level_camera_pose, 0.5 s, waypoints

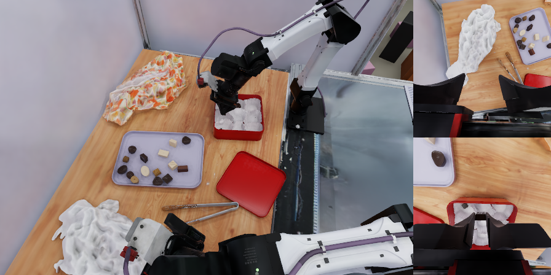R 51 740 624, -51 86 0, 2 1 100, 27. L -92 585 85, -70 64 30, 39 0 92, 86. Camera 817, -1 83 55, 100 1 0
R513685406449586500502501600027 L477646271430564530539500592086

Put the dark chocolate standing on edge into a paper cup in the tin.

R512685407447585502505501600020
